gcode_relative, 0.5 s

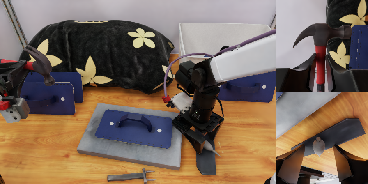R 213 -199 20, 0 1 -100, 71 -70 -1, 65. L 283 298 237, 75 -66 -1, -2 -1 -100, 22. Camera -155 -23 549, 75 4 -67, 3 -100 -2

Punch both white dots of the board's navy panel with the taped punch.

T1 G91 G1 X0.5 Y-0.4 Z0.6 A0.0 B-0.3 C-0.5 S0.0
T2 G91 G1 X0.0 Y0.0 Z0.0 A0.0 B0.0 C0.0 S0.0
